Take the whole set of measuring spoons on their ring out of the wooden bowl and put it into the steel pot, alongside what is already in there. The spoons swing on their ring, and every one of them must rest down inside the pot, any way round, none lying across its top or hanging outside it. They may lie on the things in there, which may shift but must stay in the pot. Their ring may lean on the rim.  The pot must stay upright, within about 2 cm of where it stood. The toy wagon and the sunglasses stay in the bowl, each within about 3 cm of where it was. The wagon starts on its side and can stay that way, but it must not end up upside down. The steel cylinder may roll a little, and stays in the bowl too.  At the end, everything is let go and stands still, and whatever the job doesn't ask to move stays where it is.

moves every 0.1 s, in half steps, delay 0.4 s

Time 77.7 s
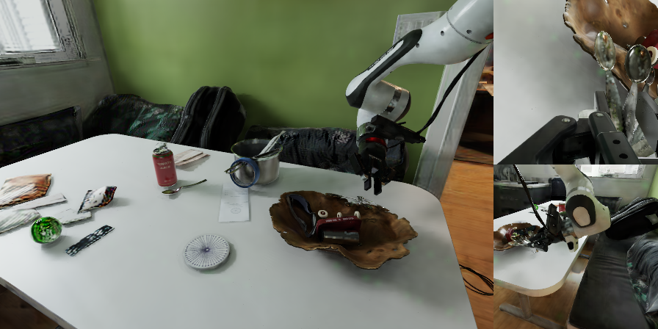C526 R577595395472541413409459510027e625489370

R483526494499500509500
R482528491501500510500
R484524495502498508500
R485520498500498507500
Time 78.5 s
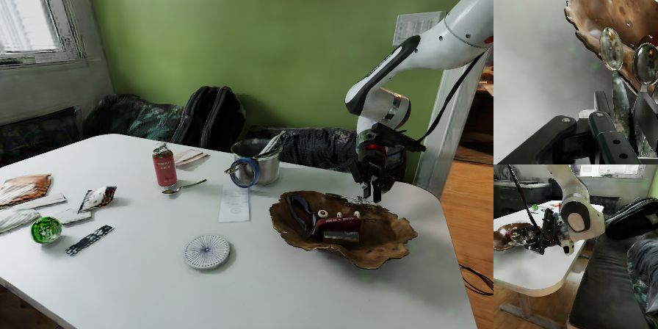C526 R575598391471539413410457511027e625489370

R491512504500500507500
R492510505
R495504508
R497502508
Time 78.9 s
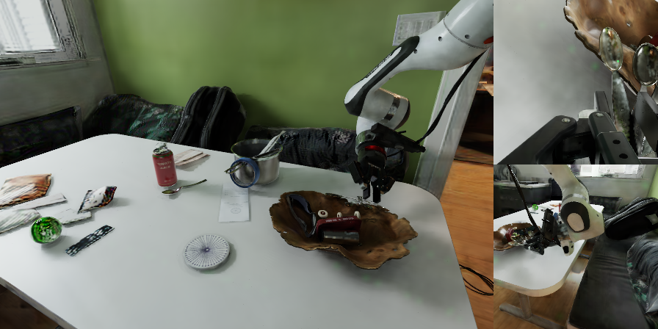C526 R575599391471539413411456511027e625490370

R500498507
R501496503
R502496501
R501496498
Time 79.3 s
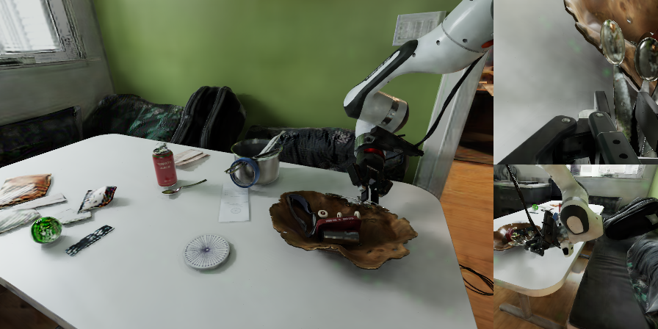C526 R574601391470539413412454510027e624491370

R502496497
R502496497
R502496497
R502498497
